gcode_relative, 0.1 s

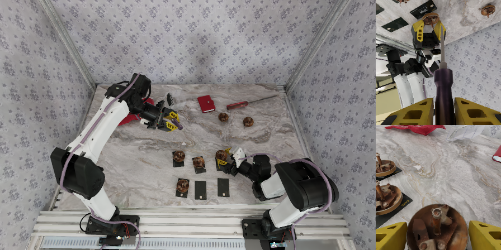R 283 -142 54, 62 73 -30, 77 -64 4, 54. L 314 63 263, -6 -82 -57, 93 -26 28, 17. Camera -82 12 868, 54 1 -84, 3 -100 1

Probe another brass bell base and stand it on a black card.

T1 G91 G1 X0.0 Y-0.1 Z-2.8 A-0.3 B0.6 C0.0 S38.5
T2 G91 G1 X0.0 Y0.0 Z0.0 A0.0 B0.0 C0.0 S0.0
